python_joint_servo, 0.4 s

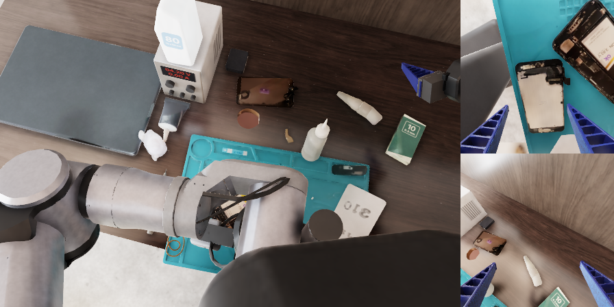R joints -17 -46 -28 -131 -60 91 -81, 435 -314 243, 77 24 -60, 26 -96 -5, 103. L joints -74 23 -70 -118 70 97 -86, 189 -30 47, -3 2 -100, 92 -38 -3, 75. Camera 131 32 777, 33 -4 -94, -11 -99 0
right.servo_j([-0.304, -0.798, -0.490, -2.287, -1.055, 1.593, -1.416])
right.gripper.move(0.103)
left.servo_j([-1.284, 0.406, -1.215, -2.058, 1.225, 1.690, -1.494])
left.gripper.move(0.075)

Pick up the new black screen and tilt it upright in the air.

left.servo_j([-1.332, 0.338, -1.296, -1.977, 1.245, 1.597, -1.627])
